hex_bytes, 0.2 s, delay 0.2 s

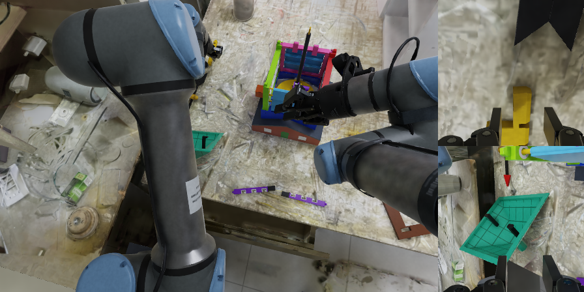R 77 620 352, -74 64 22, 61 77 -19, 30. L -149 852 743, 7 94 33, -98 -1 22, 35. Camera 885, -12 91 40, 99 13 0

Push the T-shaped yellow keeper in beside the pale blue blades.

800800800800800800AA57FF7FF81F80080080097B
